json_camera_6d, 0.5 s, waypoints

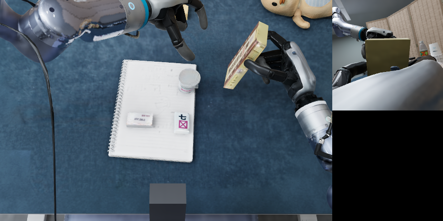R 165 -108 650, -91 -40 -9, 25 -72 65, 63, tips 15 77 129, 17 128 151, -9 77 97, -18 85 78, -40 99 85. L 53 -136 628, 62 63 47, 30 -75 59, 83, tips -18 74 127, -8 146 142, 9 86 83, 29 82 78, 45 94 67. Camera 705, 1 -46 -89
{"right": {"position": [0.165, -0.108, 0.650], "rotation": [0.326, -0.572, -0.752, 0.246, -0.717, 0.652], "gripper": 0.063, "thumb": [0.015, 0.077, 0.129], "index": [0.017, 0.128, 0.151], "middle": [-0.009, 0.077, 0.097], "ring": [-0.018, 0.085, 0.078], "little": [-0.040, 0.099, 0.085]}, "left": {"position": [0.053, -0.136, 0.628], "rotation": [-0.720, 0.227, 0.656, 0.304, -0.747, 0.592], "gripper": 0.083, "thumb": [-0.018, 0.074, 0.127], "index": [-0.008, 0.146, 0.142], "middle": [0.009, 0.086, 0.083], "ring": [0.029, 0.082, 0.078], "little": [0.045, 0.094, 0.067]}}

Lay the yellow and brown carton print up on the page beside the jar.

{"right": {"position": [0.134, -0.115, 0.628], "rotation": [0.627, -0.515, -0.584, 0.103, -0.688, 0.718], "gripper": 0.018, "thumb": [0.015, 0.077, 0.129], "index": [0.017, 0.127, 0.151], "middle": [-0.009, 0.077, 0.097], "ring": [-0.018, 0.085, 0.078], "little": [-0.040, 0.099, 0.085]}, "left": {"position": [0.079, -0.125, 0.622], "rotation": [-0.640, 0.499, 0.584, 0.104, -0.697, 0.709], "gripper": 0.090, "thumb": [-0.018, 0.074, 0.127], "index": [-0.008, 0.146, 0.142], "middle": [0.009, 0.086, 0.083], "ring": [0.029, 0.082, 0.078], "little": [0.045, 0.094, 0.067]}}
